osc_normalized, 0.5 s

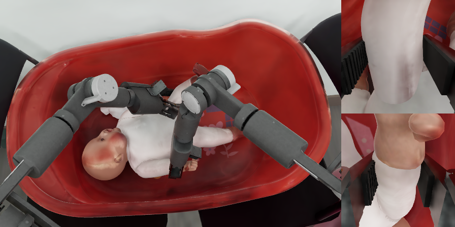R 476 24 74, -10 13 -99, -97 22 13, 30. L 659 -22 103, 21 -69 -69, -91 -40 13, 50. Camera 175 76 1104, 41 -6 -91, -15 -99 0

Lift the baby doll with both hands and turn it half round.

[-0.010, -0.009, -0.030, -0.019, 0.005, -0.018, 0.49, -0.006, 0.000, -0.031, -0.003, 0.001, 0.002, 0.73]
